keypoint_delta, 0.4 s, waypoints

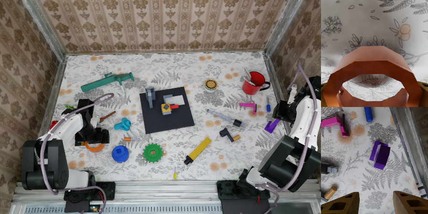R 462 801 407, 9 96 25, 94 1 -35, 34. L -309 928 359, -2 100 -1, 100 2 9, 81. Camera 965, -2 87 50, 100 2 0

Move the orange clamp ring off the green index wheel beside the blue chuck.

R500500500496500502504500498 L503509499463498502545502510
